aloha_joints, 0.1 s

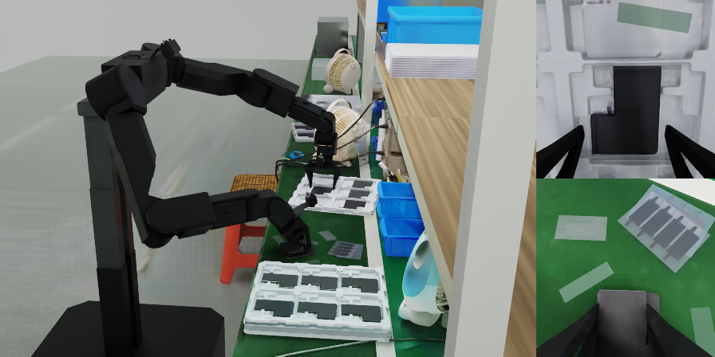R joints -27 29 45 -87 -40 -8 52, 497 -145 25, 53 29 -80, 47 -88 -1, 43. L joints 71 -28 -99 33 -5 -66 25, 533 317 22, -4 -27 -96, -99 15 0, 78. Camera 579 -1760 805, -11 93 -34, 99 11 0
[1.245, -0.492, -1.720, 0.577, -0.084, -1.154, 0.444, 0.78, -0.476, 0.514, 0.779, -1.522, -0.702, -0.141, 0.906, 0.43]

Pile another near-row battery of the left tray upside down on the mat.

[1.241, -0.477, -1.735, 0.550, -0.101, -1.155, 0.469, 0.78, -0.473, 0.510, 0.787, -1.506, -0.701, -0.130, 0.896, 0.29]
